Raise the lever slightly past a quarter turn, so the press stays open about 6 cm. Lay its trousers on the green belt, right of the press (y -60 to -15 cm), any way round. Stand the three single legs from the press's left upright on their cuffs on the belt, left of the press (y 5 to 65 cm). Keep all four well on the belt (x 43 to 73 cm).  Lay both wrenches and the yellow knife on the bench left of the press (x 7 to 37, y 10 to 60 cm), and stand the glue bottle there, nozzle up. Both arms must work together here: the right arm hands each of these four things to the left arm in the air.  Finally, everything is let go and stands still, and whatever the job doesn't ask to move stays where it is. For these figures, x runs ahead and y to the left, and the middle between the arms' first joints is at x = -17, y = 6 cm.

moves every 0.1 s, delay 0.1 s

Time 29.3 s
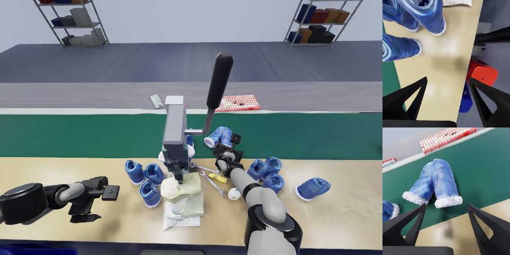C549 R546667356515561578593518468088e539581256 L419647285516599503508501400089e359557229

R498469478501495498500e519462485 L497497517507490490500
R502477486501497498500e509470492 L498500509504494493500
R499476488502495499500 L497504504501494494500
R491470486503491500500 L499502506502494493500
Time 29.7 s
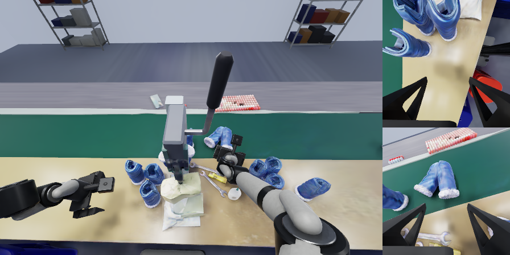C549 R544658349511561578595516474088e546570250 L419646290526596511518506402089e358555227

R489470479502489499500 L499501509503493493500e501495497
R498480488502494498500 L497502505502495496500e502494499
R497479487502493498500e502475490 L498500507503496495500
R491477480502489498500e503470486 L503497512505495493500
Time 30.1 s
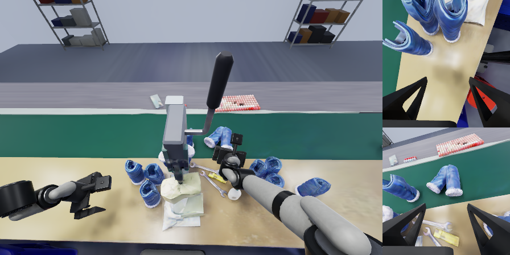C549 R540650343502560580598514487088e549560244 L419647292533593516525507404089e358555225

R489472476502488499500 L500500511504493492500
R498471477504487499500 L497503509503492492500
R504480470503485498500 L498503510503492491500
R509491470501489497500 L498503508503493493500
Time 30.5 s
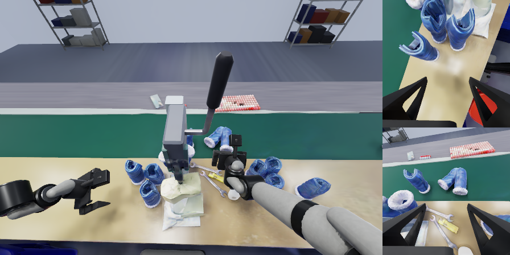C549 R536640332487558581599512508088e552551237 L419646297542587524535509407089e358555225

R512499471501491498500 L498504507502494493500
R512502471502489499500 L498503508503493492500
R519505467502488499500 L497503510503492492500
R522509466501489498500 L498504508503493493500
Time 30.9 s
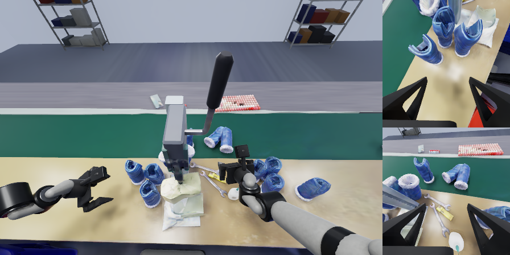C549 R540642320476558578597509523088e555548229 L420647300549581531544508410089e357557225

R521510468501489498500 L498504508503493493500
R521510468501489498500 L498503508503493492500
R516508477500494499500 L497503505502495495500
R516511476500494499500 L497503506502495496500
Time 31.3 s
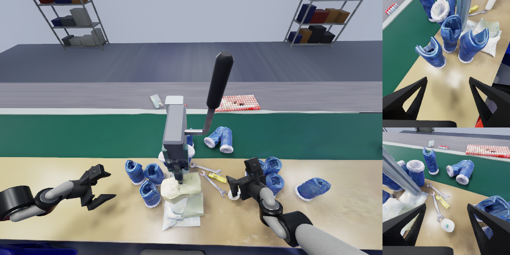C549 R546645309466557575593506537088e557548222 L420648302554575538552507415089e357559225

R515510474501490499500 L498503508503494494500
R521513465501489498500e508508485 L498504509503493492500
R517512473499494499500e508506487 L499504505502495495500
R513517480500493499500 L500503506502495494500
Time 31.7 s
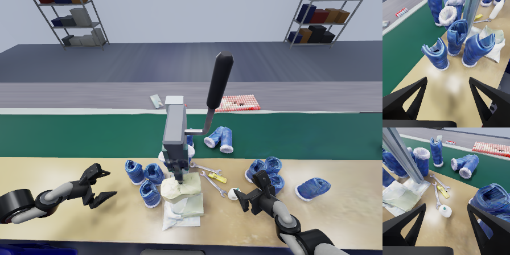C549 R552650299459558570588504548088e559550221 L419649305556570544558505418089e357561225

R510523482501488499500 L501502509503494492500
R511525482501487498500 L499505509503493492500
R504528484499490499500 L500505506502494494500
R498522495501492500500 L500503505502495495500
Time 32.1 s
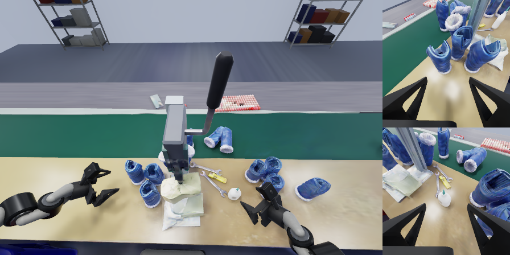C549 R556658293451558565580501560088e560556223 L419650307559563551564502423089e356564225

R496518501501494500500 L500501506502496496500
R497516498500495500500 L499502505501497497500
R498513498500496500500 L500501504501498497500
R499509499501496500500 L500501503501498497500
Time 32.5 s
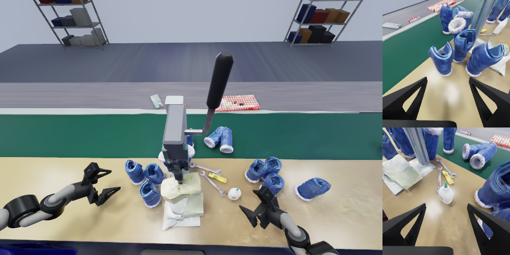C549 R556664293447558562576500565088e559562227 L420650309560559554566501425089e356566226

R498507499500496500500 L499501503501498498500
R499506499 L499501502
R499505499501498500500 L499500503501498499500
R499505499501498500500 L500500503501498498500
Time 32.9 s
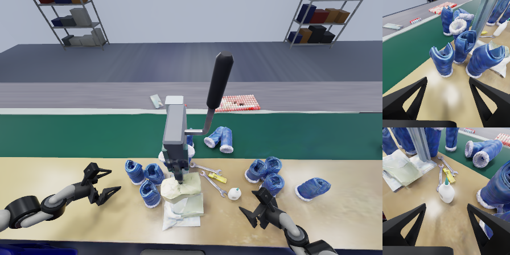C549 R555667293445558560574500567088e559565228 L420651309560558555567501426089e356567226

R499506499500497500500 L500501503501498498500
R499504500 L499501502
L499500502
L499500502
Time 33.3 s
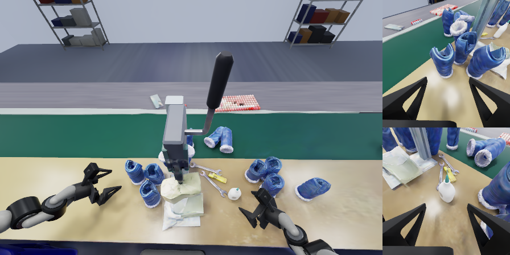C549 R555669293444558559573500569088e559567229 L420651310561556556568500426089e356567226

L499500502
hold
hold
hold
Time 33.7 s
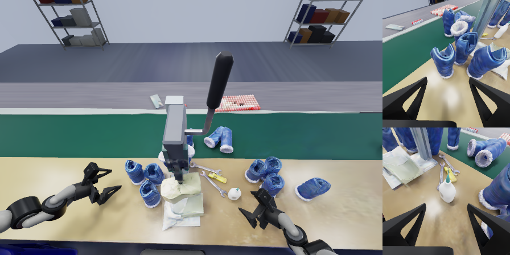C549 R555668293444558559572500569088e559567229 L420651310560556557568500427089e356568227

hold
L504505505
L508510509
L515517515
L518522517
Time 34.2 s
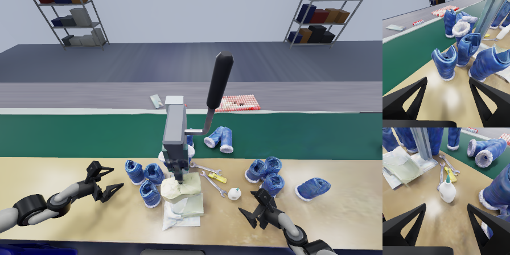C549 R555668293444558559572500569088e559567229 L422654314560555557569500428089e357572229

L516519514
L515516510
L511514510
L510513509
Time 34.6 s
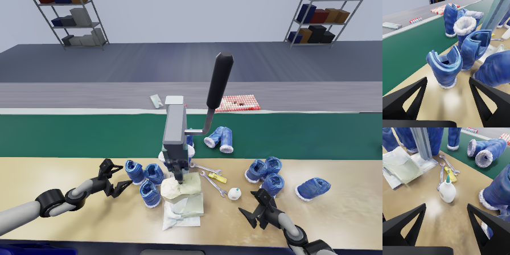C549 R555668293444558559572500569088e559567229 L428661320561555557569499428089e360581234

L509510507
L507509505
L505507504
L504506502
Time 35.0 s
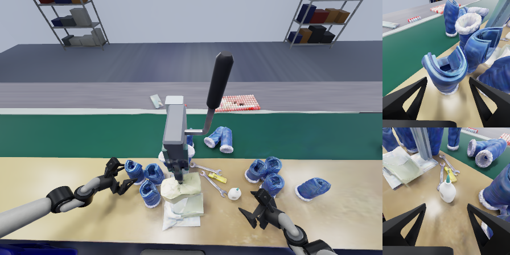C549 R555668293444558559572500569088e559567229 L431663322561555557569499428089e362585236

L503506502
L502506502
L503506502
L503505502
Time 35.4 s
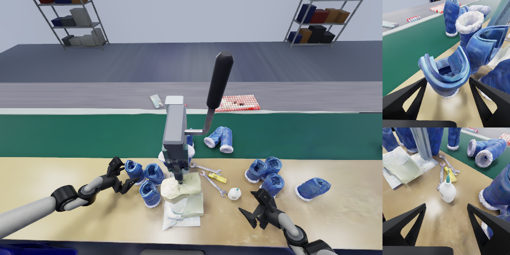C549 R555668293444558559572500569088e559567229 L432665324561555557569499428089e363587237

L502504501
L501503500
L500502499
L500502499
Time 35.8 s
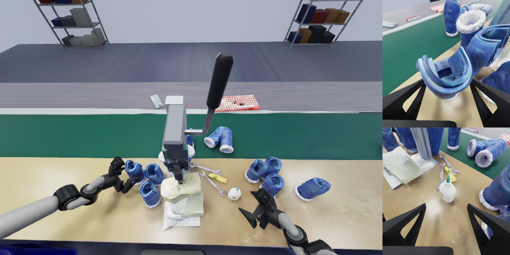C549 R555668293444558559572500569088e559567229 L432665324561555558569499428089e364588238

L500502499
L500502498
hold
hold
hold
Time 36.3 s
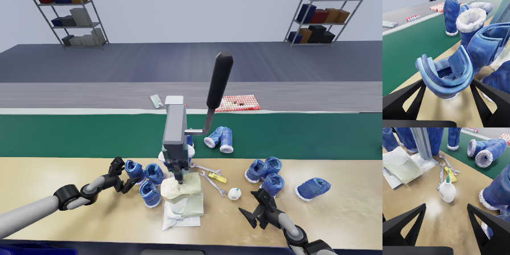C549 R555668293444558559572500569088e559567229 L432666324560556557569500427089e364588238

L500500499500500500460
L500500499500500500460
L500500500499500500460
L500500500500500500460
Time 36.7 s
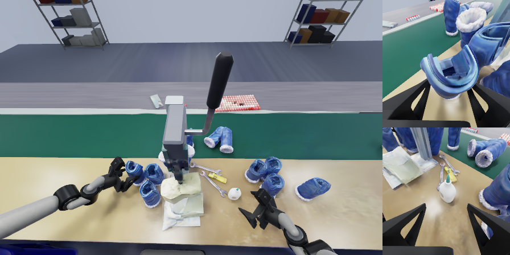C549 R555668293444558559572500569088e559567229 L432666324560556557569500427072e364588238

L500500500500500500460
L500500500500500500460
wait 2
L500494500
L500487500
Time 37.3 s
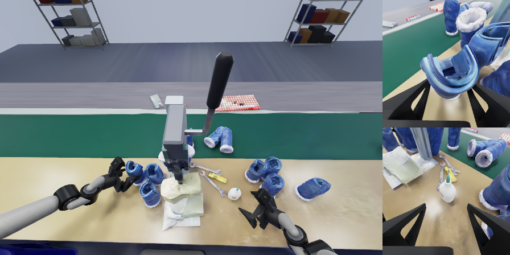C549 R555668293444558559572500569088e559567229 L432666324560556557569500427072e364587238

L501477508500498500490
L502469517500497499490
L504475529501495499490
L505484538502493500490
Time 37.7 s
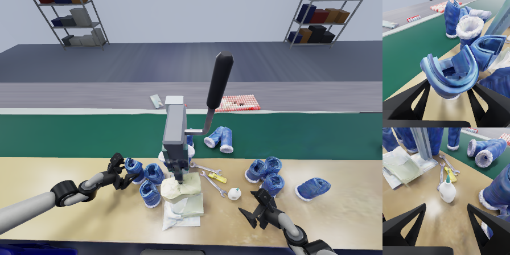C549 R555668293444558559572500569088e559567229 L432658330557557559572500430072e365586240

L508493537501493499490
L510496535501493499490
L508495539501493499490
L509494538501493499490
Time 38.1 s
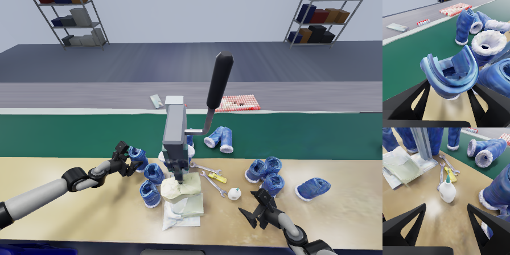C549 R555668293444558559572500569088e559567229 L435658342552557563577500436072e370590246

L509495538501493499490
L509497538501493499490
L509498536501494499490
L510498537501494500490
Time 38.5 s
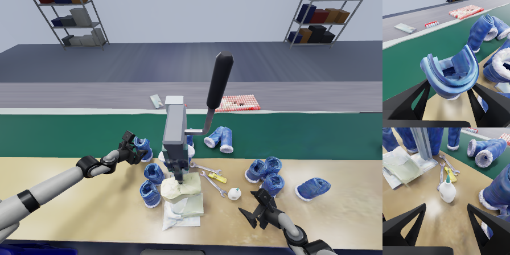C549 R555668293444558559572500569088e559567229 L437659356546557568583499444072e379595253

L510499537501494500490
L510498533502495499490
L510496522502497499490
L508503513
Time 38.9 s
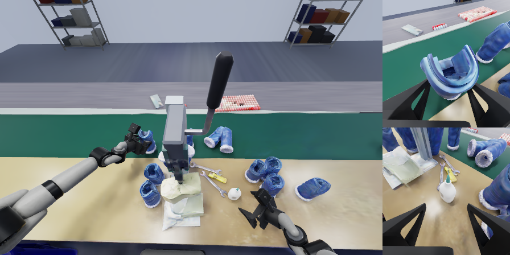C549 R555668293444558559572500569088e559567229 L439660368540557572587500451072e390598260

L504508509
L502510507501499499490
L504507506
L505506505
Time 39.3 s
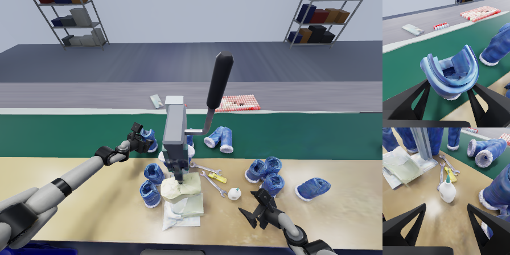C549 R555668293444558559572500569088e559567229 L439664370539557572588500452072e394600261

L504505504
L502502504
L502502504
L502502504
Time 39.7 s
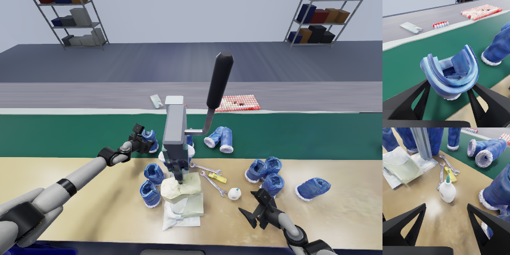C549 R555668293444558559572500569088e559567229 L440666371540557572588500452072e397601262

L503502503
L503501503501499499490
L503500503
L502500502
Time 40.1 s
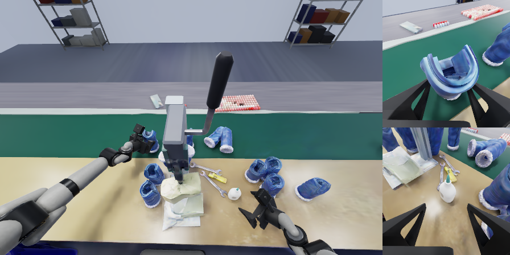C549 R555668293444558559572500569088e559567229 L440667372540556573588500452072e398601263

hold
hold
hold
hold
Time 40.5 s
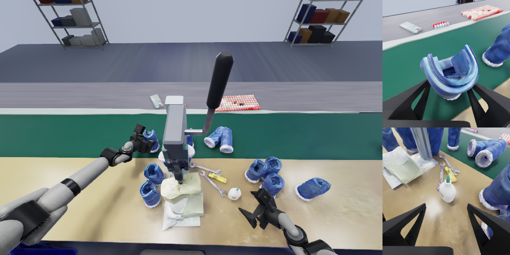C549 R555668293444558559572500569088e559567229 L441667372540556573588500452072e399601263

hold
L500500500500500500519
L499500500500500500519
L499500500500500500518
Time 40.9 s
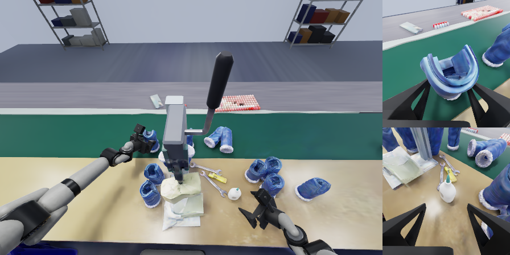C549 R555668293444558559572500569088e559567229 L441667372540556573588500452086e399601263

hold
hold
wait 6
L498495495
L495491489
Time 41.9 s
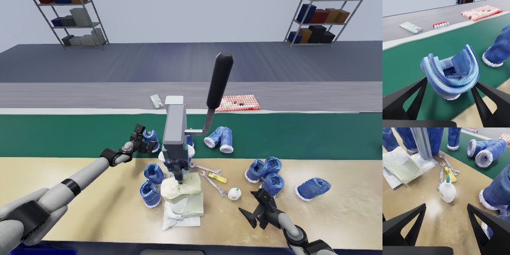C549 R555668293444558559572500569088e559567229 L440666372540555573588500452089e396601262

L488486480
L483485473
L479485469
L478485469
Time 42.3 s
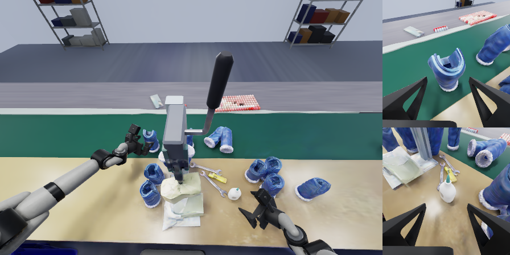C549 R555668293444558559572500569088e559567229 L437658364540554574588500452089e385598256

L482488467498501501500
L484492464
L488497472498501501500
L490500471499502501500
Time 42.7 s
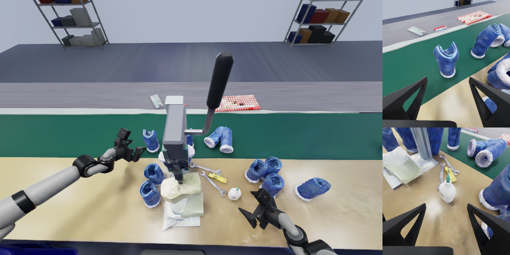C549 R555668293444558559572500569088e559567229 L431653352541555572587500450089e373592248

L493498467499503500500
L493499460499504500500
L492502475e486494483
L492501475499502500500e487493483
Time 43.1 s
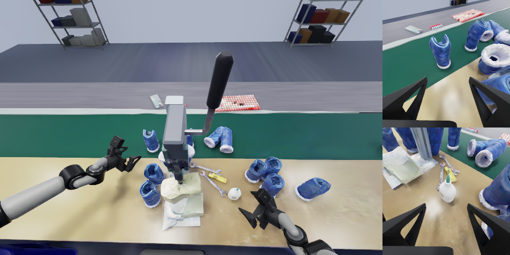C549 R555668293444558559572500569088e559567229 L429652340545555570584500446089e366587241

L494499468499503500500
L492498460499504500500
L492502473
L494501473499503501500
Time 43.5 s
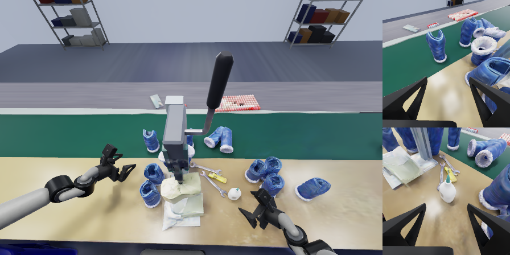C549 R555668293444558559572500569088e559567229 L426651328548555568582500443089e360581234

L497498467499504500500
L495498460499505500500
L494502473499503501500
L501501473499503501500
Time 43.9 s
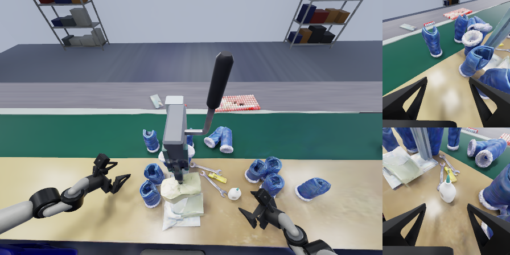C549 R555668293444558559572500569088e559567229 L424650317550556566580500439089e357576229

L509499468499504500500
L511499461499505500500
L503502475
L509501478500503500500
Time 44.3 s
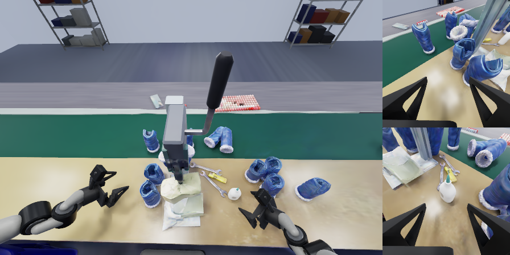C549 R555668293444558559572500569088e559567229 L427650305554556562576500435089e356572225

L518501475500504500500
L523502470499504500500
L515503479
L511502484499502500500
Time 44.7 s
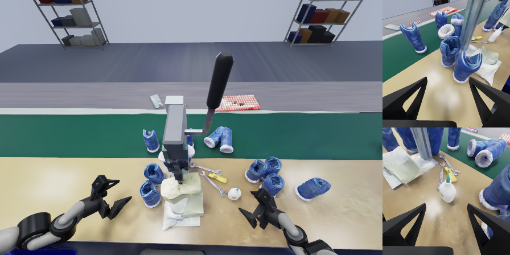C549 R555668293444558559572500569088e559567229 L434650297558555560572500431089e356571224

L511502484
L513503483499502500500
L511503486
L508502490500501501500e503498504
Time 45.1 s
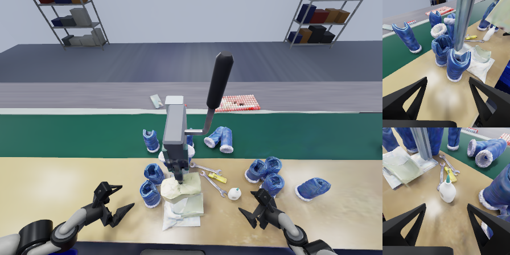C549 R555668293444558559572500569088e559567229 L438650292559555559571500429089e356572223

L508501491e503497504
L506498498501501500500
L504496502
L504499497500501500500
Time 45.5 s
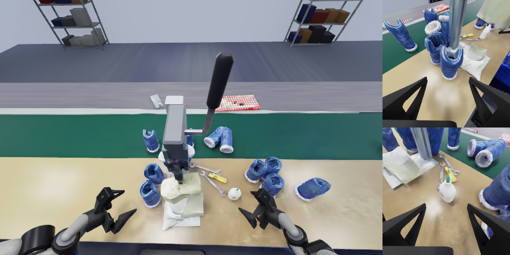C549 R555668293444558559572500569088e559567229 L440651289560556558570499429089e356572224

L505500496
L505500495
L505500495
L504500496
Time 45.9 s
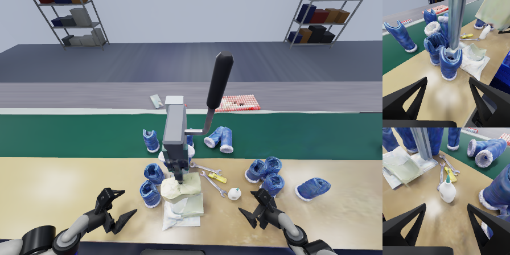C549 R555668293444558559572500569088e559567229 L441651288560556558570500428089e357572224

L502500498e502497503
L502500498e502496503
L500499502
L499498504
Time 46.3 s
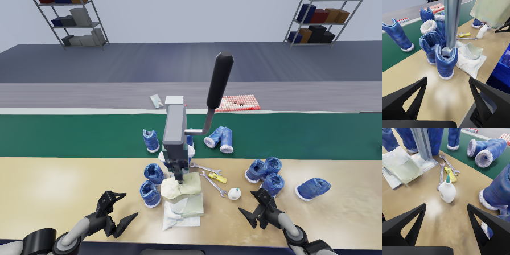C549 R555668293444558559572500569088e559567229 L442651287560556557569500428089e357571225

L501501498
L500501498
hold
hold
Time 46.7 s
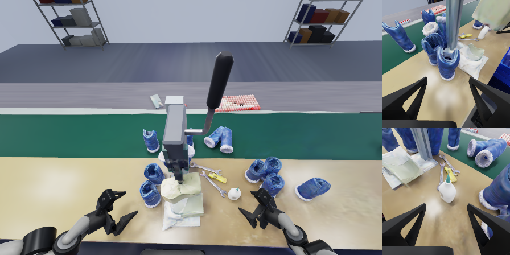C549 R555668293444558559572500569088e559567229 L442651287560556557569499428089e357571225

hold
hold
hold
L504505504
L508510508
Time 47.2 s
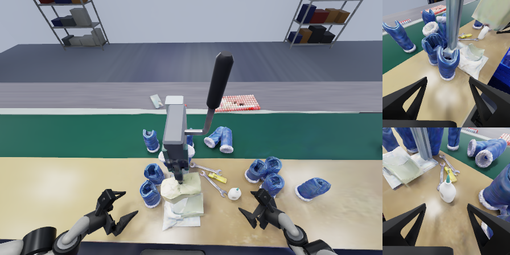C549 R555668293444558559572500569088e559567229 L442651287560556557569499428089e357573226

L514518513
L516522516
L514519511
L512514509
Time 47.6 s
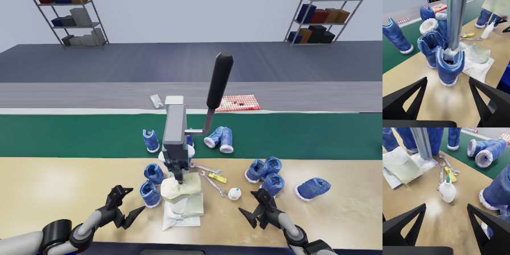C549 R555668293444558559572500569088e559567229 L448658293560555557569499428089e360581230

L510513509
L508513508
L508511505
L505509505
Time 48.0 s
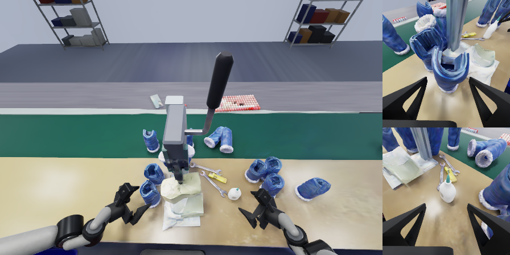C549 R555668293444558559572500569088e559567229 L451662296560555557569499428089e362587233

L504507504e502514497
L503506504e501514496
L504507499
L507505497
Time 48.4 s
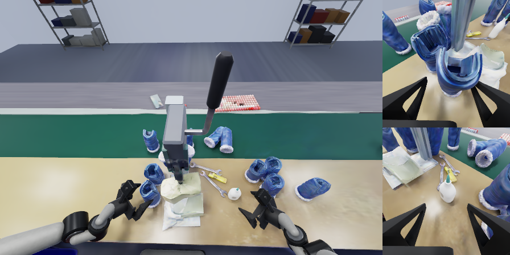C549 R555668293444558559572500569089e559567229 L452664299559556558571499429089e363591233

L506504500
L504505501
L502505501
L501503500e499507495
